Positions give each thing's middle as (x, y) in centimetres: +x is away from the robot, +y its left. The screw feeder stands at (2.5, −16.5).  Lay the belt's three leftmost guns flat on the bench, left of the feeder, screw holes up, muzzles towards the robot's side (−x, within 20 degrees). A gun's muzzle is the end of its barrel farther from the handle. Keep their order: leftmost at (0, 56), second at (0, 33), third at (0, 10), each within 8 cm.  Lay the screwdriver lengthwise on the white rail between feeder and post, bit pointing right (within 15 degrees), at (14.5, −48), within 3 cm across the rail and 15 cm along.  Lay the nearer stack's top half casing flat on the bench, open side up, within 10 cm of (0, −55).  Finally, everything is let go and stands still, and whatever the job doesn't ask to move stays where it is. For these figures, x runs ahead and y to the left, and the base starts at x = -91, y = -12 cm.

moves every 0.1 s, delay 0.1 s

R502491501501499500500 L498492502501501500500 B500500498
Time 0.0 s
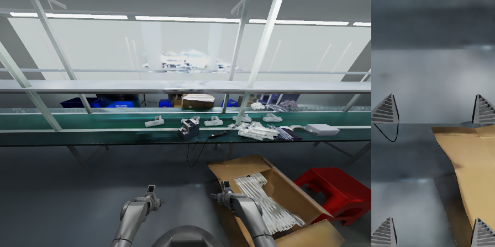C531 R568717347500586550600500499120e557611229 L452721342498588547600501501119e442611227 E500530

R504483502503498500500 L496485503502501500500
R508468502505497501500 L493471503504503499500
R511457503506495502500 L490461504506504498500
R517445504508494501500 L486449506508505499500
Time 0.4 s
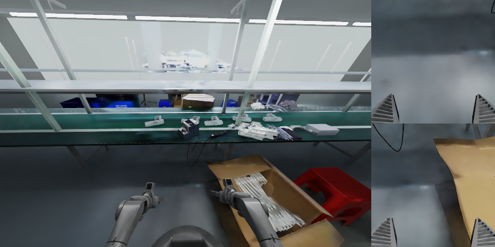C531 R570707350497583555600502503120e560611225 L450712344500586551600500499119e439610224 E500530

R518438504509493501500 L485442507509506499500
R518435504509493501500 L484439507509506498500
R517435504509493501500 L484440507509506498500
R516435504509493501500 L486439508509507499500
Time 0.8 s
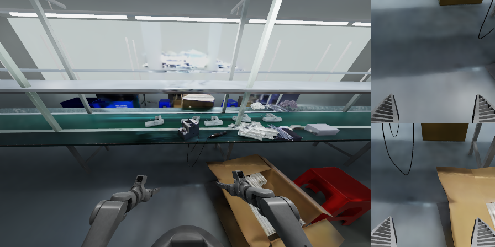C531 R577681353490575565599503512120e571610218 L444688349507578562600499491119e430606216 E500530

R516435505509493501500 L486439508509507499500
R516436505509493501500 L486439508509507498500
R515436505510493501500 L487440508509507498500
R514435506510492501500 L488439508509507499500
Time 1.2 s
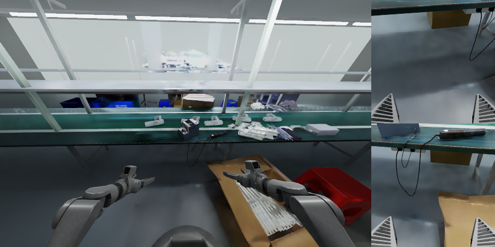C531 R583654356481565573598503522120e582607216 L437663353514569571598498482119e421600211 E500530

R514434507510492501500 L488438510510506499500
R513439507509493501500 L488438511510506498500
R511445507508494501500 L488438511510507498500
R508459507507496501500 L489443511509506499500
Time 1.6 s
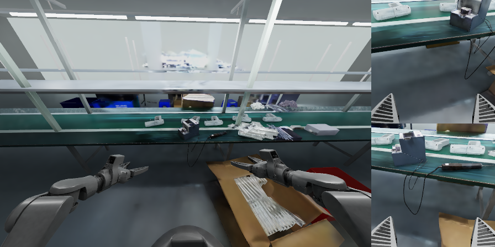C531 R589630359472555579595502532120e591605217 L431638356522559578597498474119e415596209 E500530

R505471505505497500500 L491448510508506499500
R502485502 L495463507506504499500
R501494502 L497475506505503500500
R499497501 L500487503
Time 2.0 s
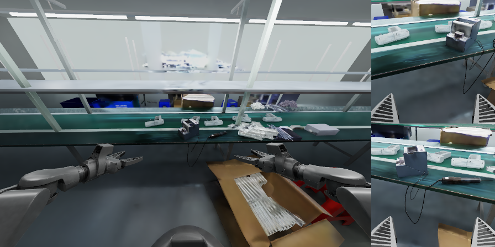C531 R591621360470551580594500535120e594604219 L427621359528551582595500468119e411593210 E500530

R500498501 L500495502
R500498500 L501498501
L501498501
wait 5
B505501499
B510501500
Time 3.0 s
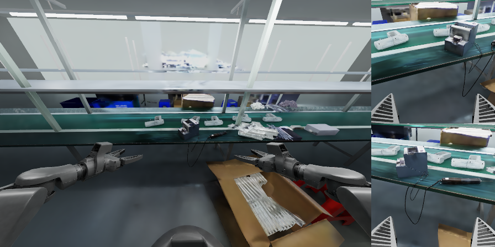C531 R591620360469551581594500535120e594604220 L427618360529549582594501467119e410593210 E500530

B515502500
B519503500
B521503500
B521504501
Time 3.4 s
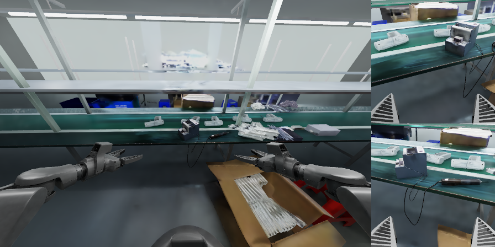C530 R586619363469551581593500535120e589604223 L422618363529549582594501467119e405592213 E500530

B521504501
B521505500
B521505500
B522505501
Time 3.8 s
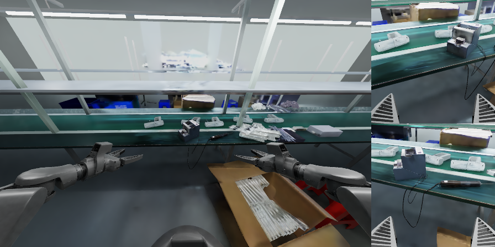C531 R587617361470551581594500534120e589601220 L423615363530549582594501466119e405590213 E500530

B522505501
B522505500
B522505500
B521505501
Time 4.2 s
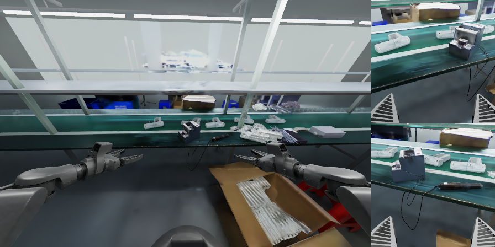C530 R588619361469551581594500535120e591603220 L424617361529549582594501467119e407591211 E500530

B521505501
B521504501
B521504500
B522504500
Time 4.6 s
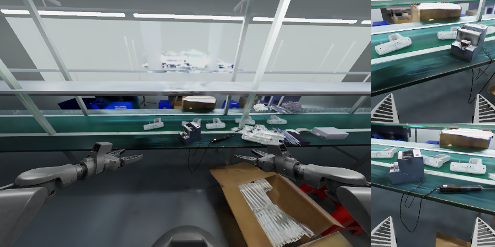C531 R587622364469551580593500536120e591607224 L422620363528549582595501467119e407595212 E500530

B522505501
B522505501
B522505501
B521505501
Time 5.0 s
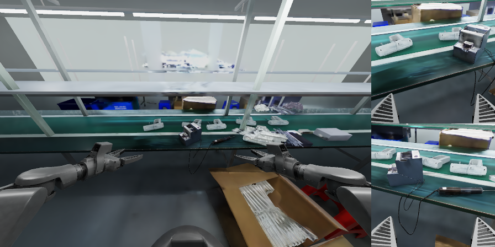C531 R587623357470551581594500534120e588608216 L422622358529549582594501466119e404596208 E500530

B521505501
B521505500
B521505501
B522505501
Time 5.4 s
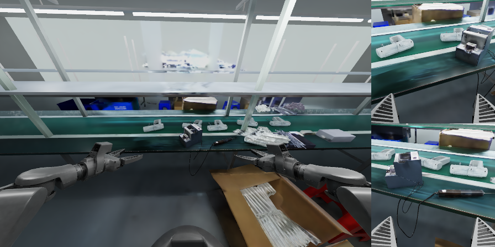C531 R588621360470551581594500535120e591605219 L424619360529549582594501467119e407594210 E500530

B522505501
B522505501
B522504500
B522504500
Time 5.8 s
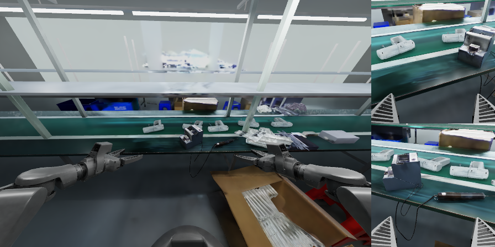C530 R589618362470551581594500535120e591603221 L424616362529549582594501466119e407591212 E500530

B521504501
B521505501
B521505501
B521505501
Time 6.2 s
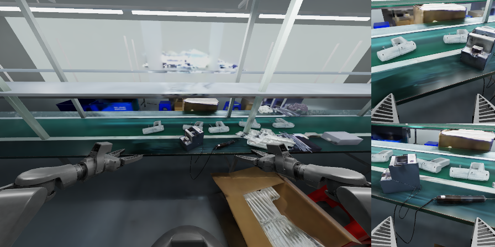C531 R586617362470551581594500535120e589602221 L422616362529549582594501466119e405590212 E500530

B522505501
B522505500
B522505500
B522505501
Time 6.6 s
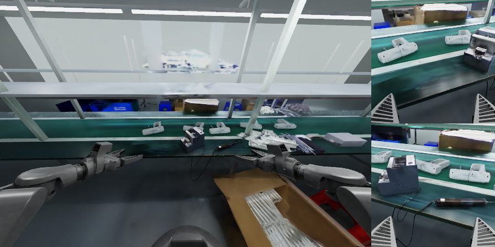C530 R589617363469551580593500536120e593602222 L424616362528549582594501467119e409590212 E500530

B521505501
B521505501
B521505501
B522504500
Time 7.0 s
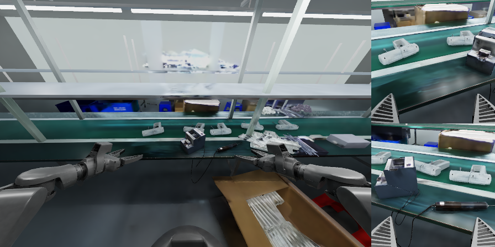C531 R588619365470551581594500535120e591603224 L424617366529549582594501466119e406591216 E500530

B522504500
B522504501
B522505501
B521505501
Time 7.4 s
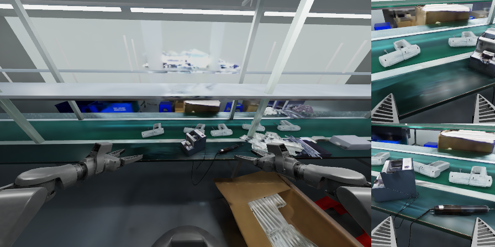C530 R593618366469551581594500535120e596603225 L428617366529549582594501467119e412591215 E500530

B521505501
B521505500
B521505500
B522505501
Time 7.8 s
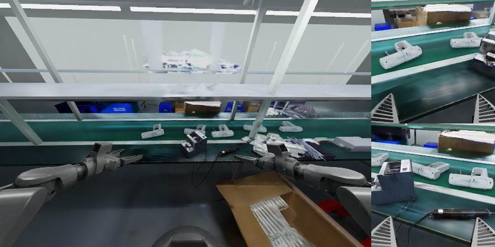C531 R588618362471551581594500534120e589602221 L424616364530549582594501465119e405591214 E500530

B522505501
B522505501
B522505501
B522504500
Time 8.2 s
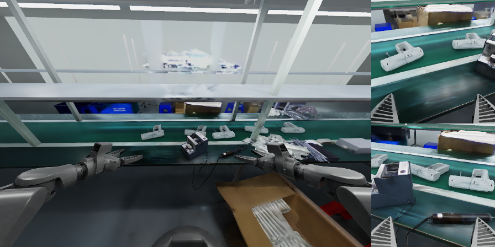C531 R585618361469551580593500536120e589602220 L420616359528549582595501467119e405590209 E500530

B521504500
B521504501
B521505501
B521505501
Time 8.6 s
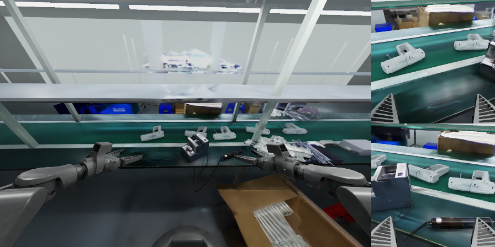C531 R588619362470551581594500535120e590604221 L424618363529549582594501466119e406592213 E500530

B522505501
B522505501
B522505501
B522505500
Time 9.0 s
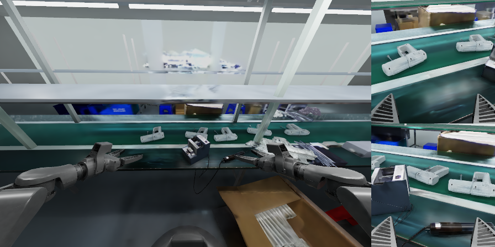C530 R588620363470551581594500535120e590604222 L424618364529549582594501466119e406593214 E500530

B522505500
B521505501
B521505501
B521504501
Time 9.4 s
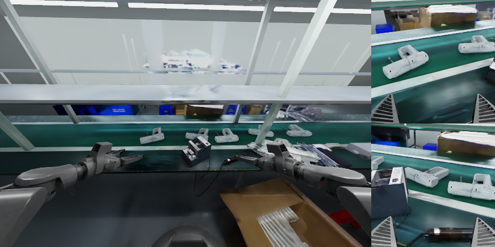C530 R587619363469551580593500536120e591604222 L423618362528549582594501467119e407592212 E500530

B521504501
B522504500
B522505500
B522505501
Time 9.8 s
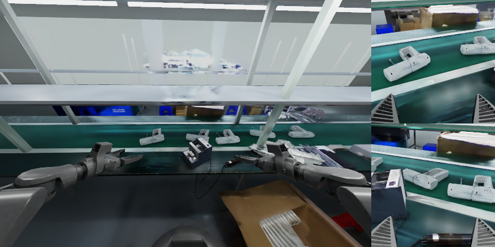C530 R587618364470551581594500535120e589603223 L423617364529549582594501466119e405591214 E500530

B522505501
B522505501
B521505501
B521505501
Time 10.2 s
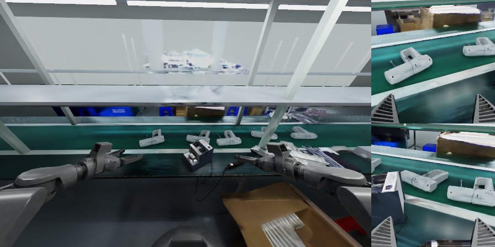C530 R590620363470551581594500535120e592604222 L425618363529549582594501466119e408593213 E500530

B521505500
B521505500
B522505501
B522504501
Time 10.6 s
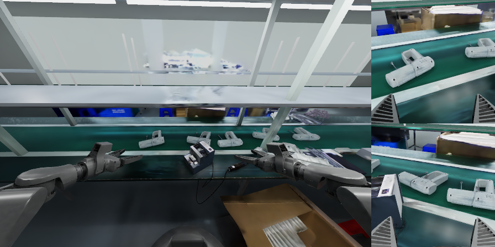C531 R587622361470551581594500535120e589607220 L423621362529549582594501466119e405595212 E500530

B522504501
B522504501
B521505500
B521505500
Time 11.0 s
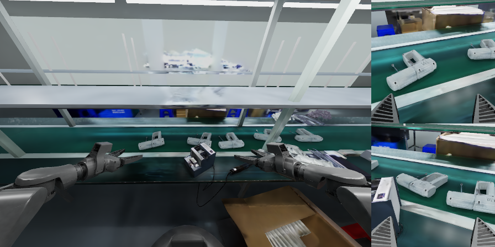C530 R586618359470551581594500534120e587602218 L421616360529549582594501466119e403590210 E500530

B521505501
B521505501
B522505501
B522505501
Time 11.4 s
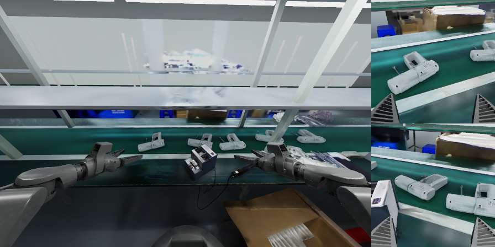C530 R590617364470551581594500535120e593602223 L426616364529549582594501466119e409590214 E500530

B522505501
B522505501
B522505501
B521504501
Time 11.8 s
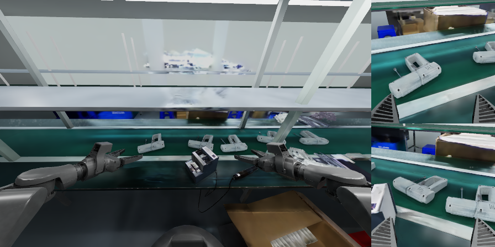C530 R587618363470551581594500535120e590602222 L423616363529549582594501466119e406590213 E500530

B521504500
B521504501
B521505501
B522505501
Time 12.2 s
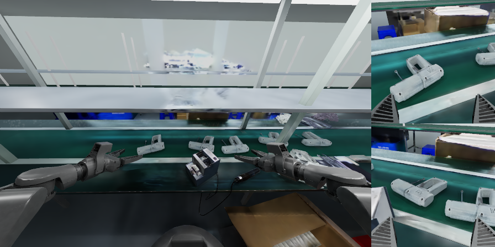C531 R588618362470551581594500535120e590603221 L423617362529549582594501466119e406591212 E500530

B522505500
B522505500
B522505501
B521505501
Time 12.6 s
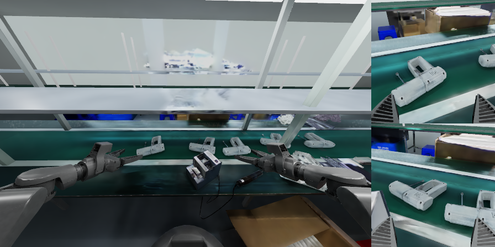C531 R589621362469551581594500535120e592605221 L424619361529549582594501467119e408594211 E500530

B521505501
B521505501
B522504501
B522504501
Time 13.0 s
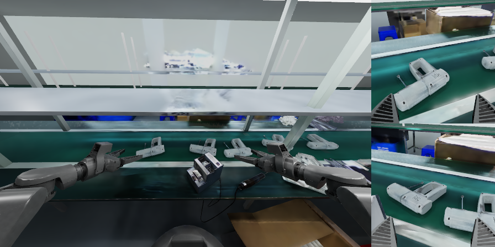C530 R588617362470551581594500535120e590601221 L423615362529549582594501466119e406590212 E500530

B522504500
B522505500
B521505501
B521505501
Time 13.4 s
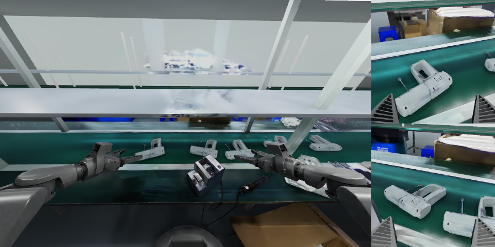C530 R589620362469551580593500536120e593605221 L424618360528549582595501467119e409593210 E500530

B521505501
B521505501
B522505501
B522505501
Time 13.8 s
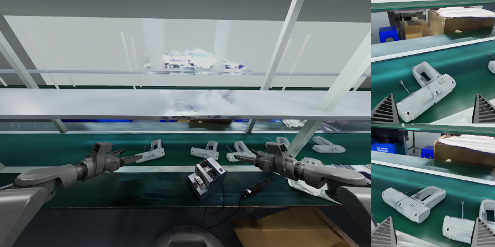C530 R588618361470551581594500535120e591603220 L424617361529549582594501466119e407591211 E500530

B522505501
B522504500
B522504500
B521504501
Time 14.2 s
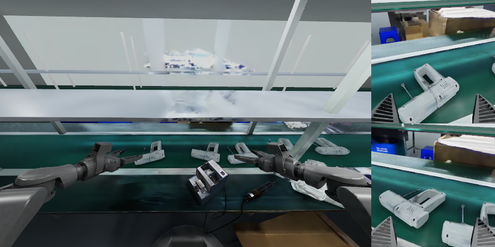C531 R589619360470551581594500535120e591603219 L424617360529549582594501466119e407592210 E500530

B521505501
B521505501
B521505501
B522505501
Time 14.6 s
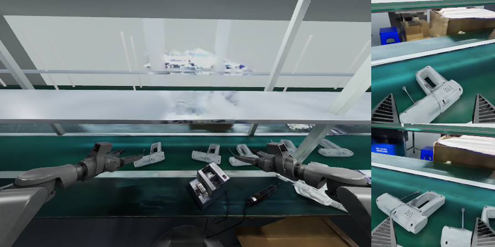C530 R588620364470551581594500535120e591604224 L424618365529549582594501466119e406593215 E500530

B522505500
B522505500
B522505500
B522505501
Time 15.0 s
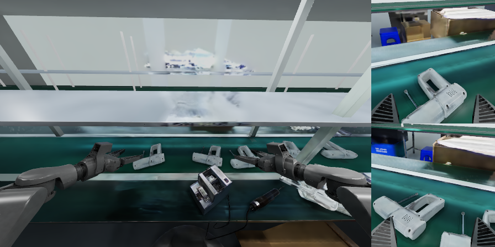C531 R589620362469551580593500536120e592604221 L424618361529549582594501467119e408592211 E500530

B522504501
B517504501
B512503500
B507502500
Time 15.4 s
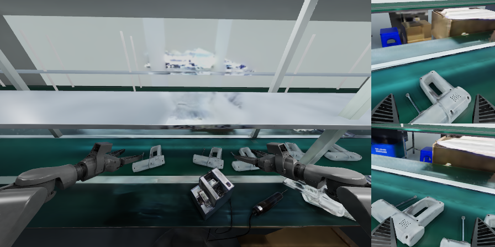C530 R590621361470551581594500534120e592606220 L426620362529549582594501466119e408594212 E500530

hold
hold
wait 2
L500504501499503500500
L500509502498506501500
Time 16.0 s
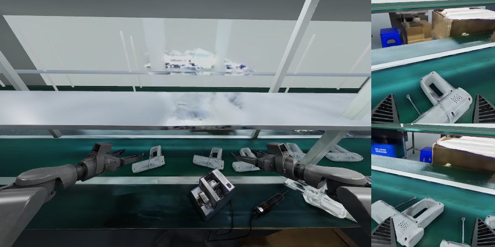C530 R591621361470551581594500534120e592606220 L426620362530549582594500465119e407593213 E500530

L500517506497513503500
L500523509496519504500
L496529512495524505500
L495532513494527506500
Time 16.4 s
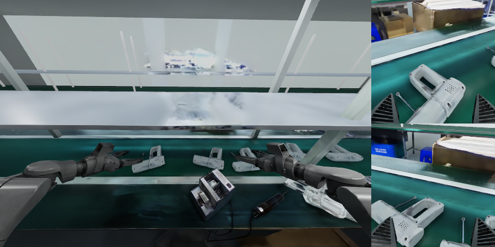C530 R591621361470551581594500534120e592606220 L428629363545555570584500446119e398587221 E500530

L491528514495524506500
L489520515497520506500
L491511513498513504500e485471542
L492503512500508503500e489473530
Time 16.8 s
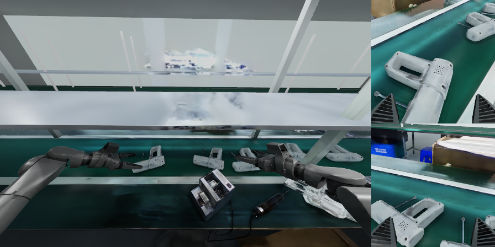C530 R591621361470551581594500534120e592606220 L428641366562563548562499422119e387576241 E500530

L492500507500504502500
L495497504
L500498501
hold
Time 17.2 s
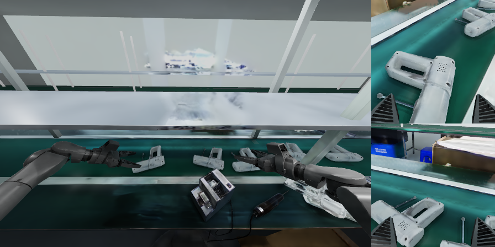C530 R591621361470551581594500534120e592606220 L426642369563564545558500419119e385570248 E500530

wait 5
L504507503
L508514506
L514526513501500501500
L519536518e507510518
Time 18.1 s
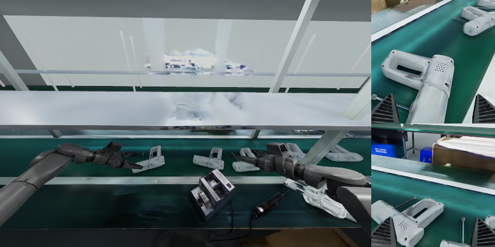C530 R591621361470551581594500534120e592606220 L429647369563564543557499418119e386572250 E500530

L519533518e508509519
L514526518
L511520514
L508515511
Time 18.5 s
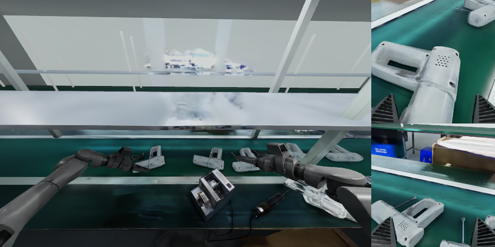C530 R591621361470551581594500534120e592606220 L437661375563564543557499418119e389576257 E500530

L505510508
L504507506
L501504504
L499502502
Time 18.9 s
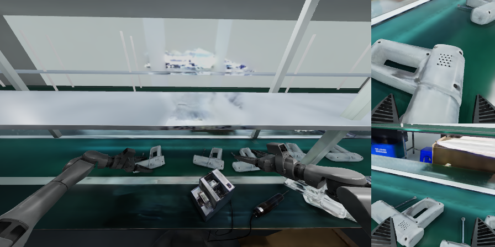C530 R591621361470551581594500534120e592606220 L439664377563564544557500418119e392579260 E500530

L499501502
L499501501
L498501501
L498501501
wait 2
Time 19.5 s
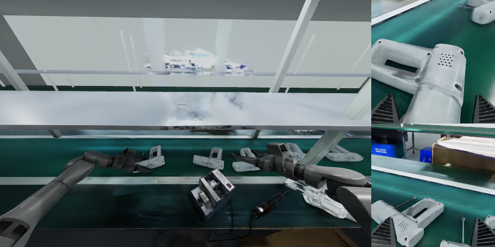C530 R591621361470551581594500534120e592606220 L439665377563564544557500418119e392579260 E500530

hold
L500500500501500500460
L500500500501500500460
L500501499500500500460
L500502498499500500460
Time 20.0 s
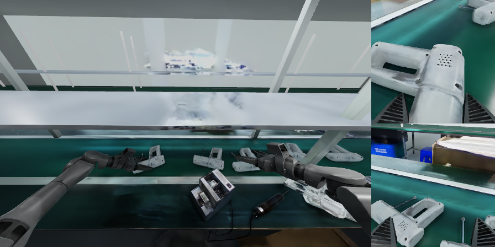C530 R591621361470551581594500534120e592606220 L439664378563563545558501418088e392579260 E500530

L500502498500500500460
L500502498500500500460
L500502498
L500502499
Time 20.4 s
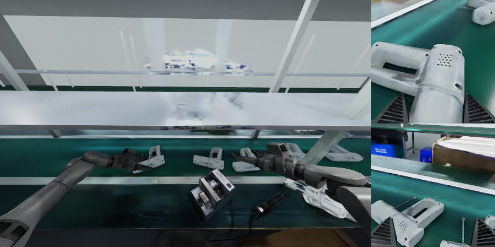C530 R591621361470551581594500534120e592606220 L439664378563563545558501418088e392579259 E500530

L501502499
L500502499
L500496498
L500491498
L498480497499499500490
L496471495500498500490
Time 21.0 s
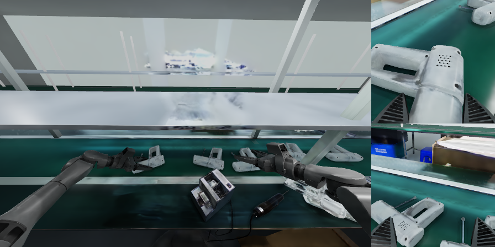C530 R591621361470551581594500534120e592606220 L438662377562564545558501419086e391578257 E500530

L485477484500493500460
L476487473499488500460
L466501456498484500460
L461508446497481500460
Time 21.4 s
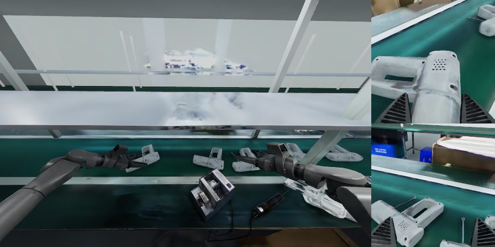C530 R591621361470551581594500534120e592606220 L429651373556562555569503427079e387574244 E500530

L460515439496480499460e505494424
L460515439497480498490
L459512442497479499490
L458509443498478498490
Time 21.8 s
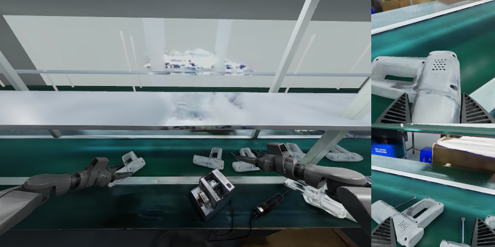C530 R591621361470551581594500534120e592606220 L410652354537563568587503450079e390572215 E500530

L458507445498478498490
L456506446499478498490
L456504448499478499490
L454503449499478499490
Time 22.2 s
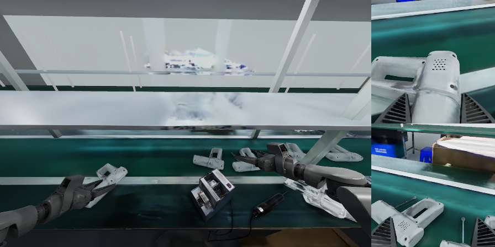C530 R591621361470551581594500534120e592606220 L390653334515563576598502479079e401571192 E500530

L458503452500479499490
L459504454500480499490
L471510468500486499490
L481517479500491499490
